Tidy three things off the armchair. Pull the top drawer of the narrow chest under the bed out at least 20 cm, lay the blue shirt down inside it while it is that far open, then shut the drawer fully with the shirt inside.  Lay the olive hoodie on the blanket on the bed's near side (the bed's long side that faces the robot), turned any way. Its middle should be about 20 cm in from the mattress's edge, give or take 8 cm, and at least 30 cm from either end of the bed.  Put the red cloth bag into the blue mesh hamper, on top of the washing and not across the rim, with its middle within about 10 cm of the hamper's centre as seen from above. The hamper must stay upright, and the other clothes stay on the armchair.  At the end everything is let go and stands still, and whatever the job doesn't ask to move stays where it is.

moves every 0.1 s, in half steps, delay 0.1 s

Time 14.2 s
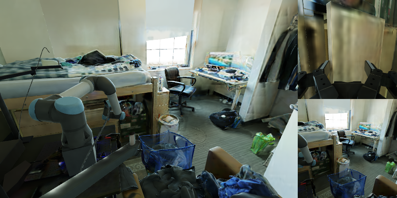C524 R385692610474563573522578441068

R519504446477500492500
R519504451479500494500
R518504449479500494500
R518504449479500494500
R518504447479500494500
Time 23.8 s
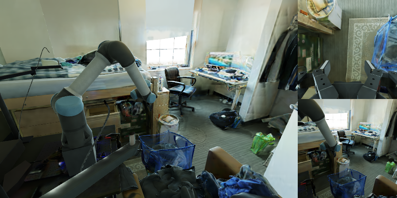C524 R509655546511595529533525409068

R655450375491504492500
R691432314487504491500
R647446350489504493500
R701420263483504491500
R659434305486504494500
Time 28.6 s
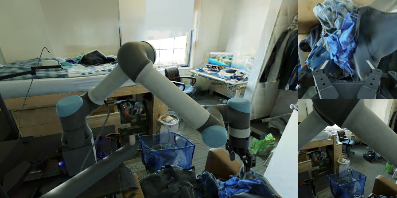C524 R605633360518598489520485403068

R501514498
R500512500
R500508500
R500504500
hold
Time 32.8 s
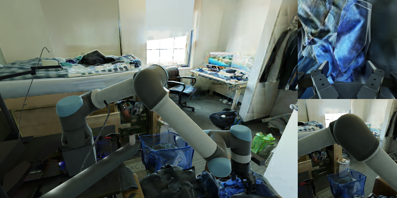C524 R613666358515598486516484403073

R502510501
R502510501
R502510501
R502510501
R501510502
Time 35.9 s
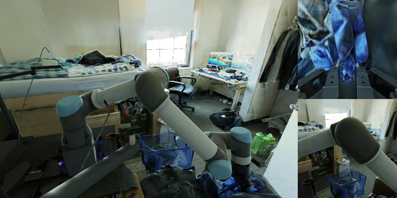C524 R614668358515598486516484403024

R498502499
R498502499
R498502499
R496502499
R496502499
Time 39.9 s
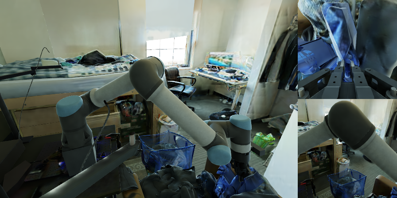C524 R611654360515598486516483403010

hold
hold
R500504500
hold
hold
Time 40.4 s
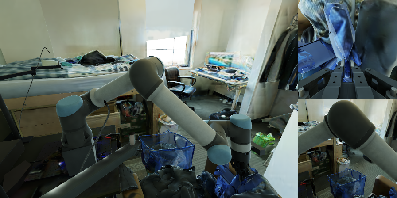C524 R612653360515598486516483403009

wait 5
R495482526502500501491
R478424596506498505491
R445348687509496508491
R447352674509496508491
R408300738511496509491
R421344684509496508491
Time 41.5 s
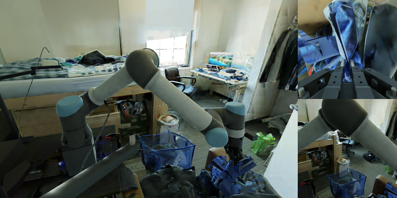C524 R608642376513599489517486402009

R382316721509496510491
R403358666506496507491
R376350681507496508491
R385370653506498507491
R409402615506498505491
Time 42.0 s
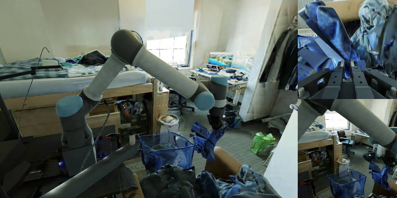C524 R593618405509599493520491402009

R437434575
R464460540
R481478520
R490486509
R495490504
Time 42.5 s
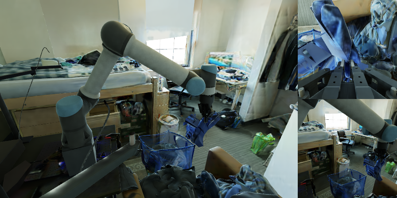C524 R584609416507600495521493402009

R498496501
hold
hold
R503502497
R503502497
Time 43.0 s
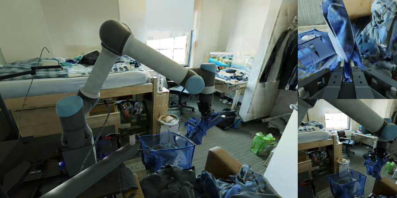C524 R583608417507600495521494402009

R503502497
R503502497
R503502497
R501504498
R501504498
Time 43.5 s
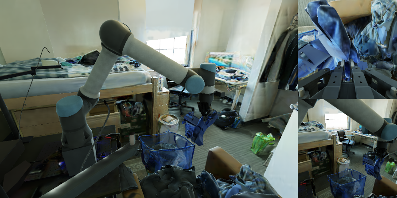C524 R584608417507600495521494402009

R499504498
hold
hold
hold
hold
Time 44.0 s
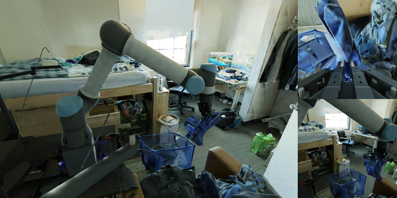C524 R584608417507600495521494402009

hold
hold
hold
hold
hold
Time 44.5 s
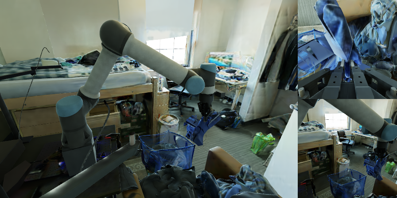C524 R584608417507600495521494402009

hold
hold
hold
hold
hold
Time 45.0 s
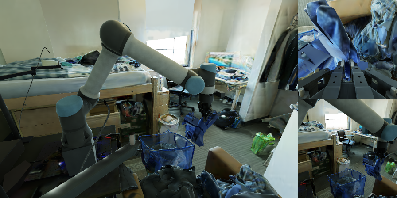C524 R584608417507600495521494402009

hold
hold
hold
hold
hold
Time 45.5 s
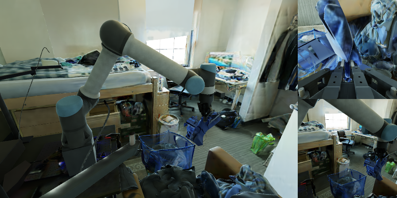C524 R584608417507600495521494402009

hold
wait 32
R500500508
R496504528
R492508563502504499491
R484516607
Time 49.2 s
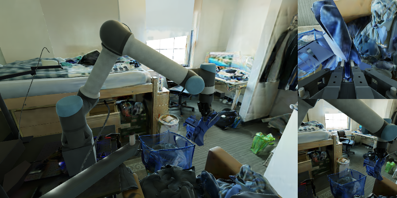C524 R583608418507600495521494402009

R474524652504506499491
R458532696506508498491
R439542737506510498491
R447536693506508498491
R428542720506510500491
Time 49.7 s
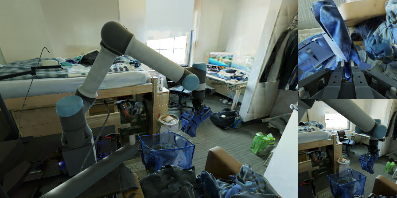C524 R579610441508600497517495402009

R404548746508510500491
R416542700506508500491
R386548734506510500491
R354552758509512502491
R375546710507510502491
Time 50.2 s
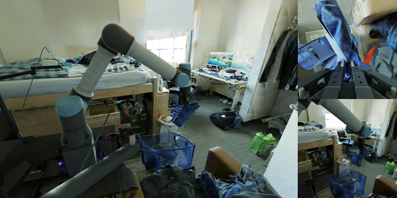C524 R567615474509600500512499401009

R340550740509512502491
R375540675505508503491
R334548706507510504491
R368540654505508503491
R318548690507510504491
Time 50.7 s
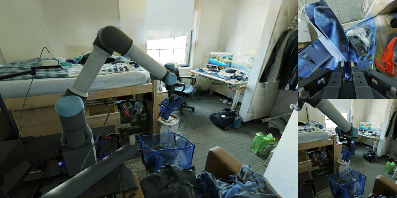C524 R547620506509600503507503400009

R355538643505508503491
R302546676506510505491
R341538633506508505491
R287546659506510507491
R331538619506508505491
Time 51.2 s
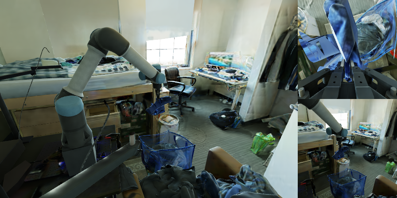C524 R522625531508599506502506400009

R275546640506510507491
R322538603504508505491
R268546619504510507491
R317538588504508505491
R264544597504510507491
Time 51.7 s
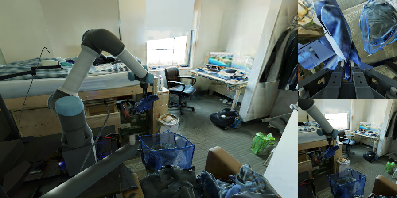C524 R493629550506599509497509400009

R317536571502506508491
R264542576503508510491
R224546574503510510491
R268540556502508508491
R239544548503510510491
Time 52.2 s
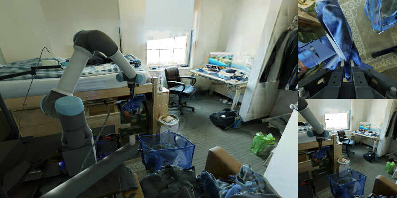C524 R460634563503599511492512401009

R225546536503510510491
R279538522500508508491
R265540511500510508491
R265538501500510508491
R259540490498510509491
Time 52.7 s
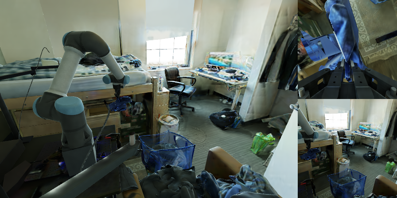C524 R424638569500599513487513402009

R268538483498510509491
R293536476498508509491
R330530475498506507491
R377526478499504504491
R420520482
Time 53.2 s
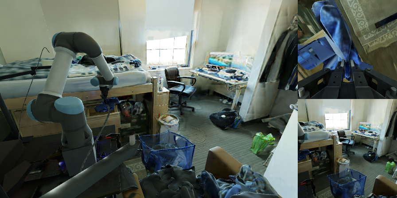C524 R392642567496599513482512402009

R454516486
R476514490
R488512493
R494512493
R496510495
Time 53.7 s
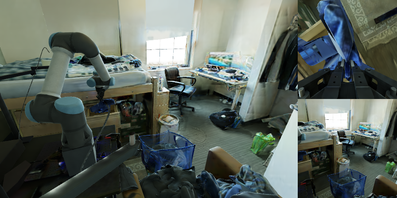C524 R385643566496599514481513403009

R499508496
R499504498
hold
hold
hold
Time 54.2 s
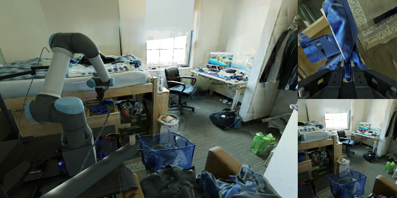C524 R384644565496599513481512403009

hold
hold
hold
hold
hold
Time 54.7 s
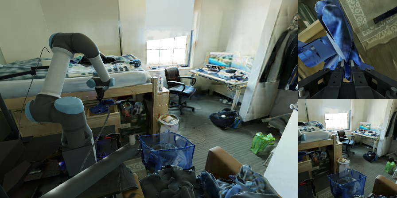C524 R384645565496599513481512403009

hold
hold
hold
hold
hold
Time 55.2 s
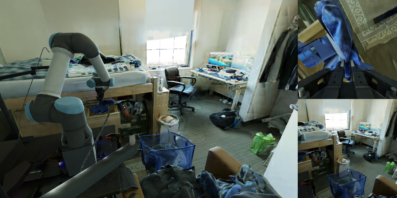C524 R384645565496599513481512403009

hold
hold
hold
hold
hold
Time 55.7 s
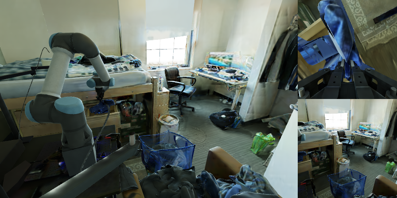C524 R384644565496599513481512403009

hold
hold
hold
hold
hold
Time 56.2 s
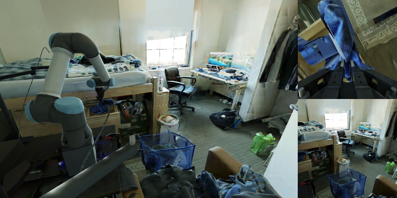C524 R384644565496599513481512403009

hold
hold
hold
hold
hold
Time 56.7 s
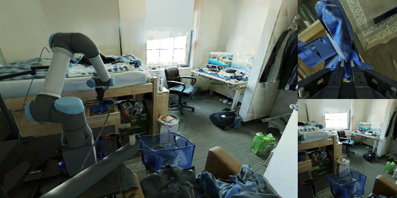C524 R384644565496599513481512403009

hold
hold
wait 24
R495506510
R489510520502500501491
R486514529
